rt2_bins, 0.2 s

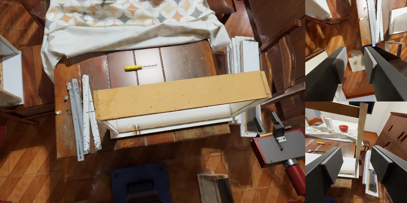R 323 -433 297, 94 0 -35, 6 -99 16, 45. L 394 403 316, 6 -8 -99, -19 -98 7, 28. Camera 260 8 984, 24 -11 -96, -16 -98 7

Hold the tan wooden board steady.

0 157 124 128 143 124 121 118 139 91 134 105 111 84 185
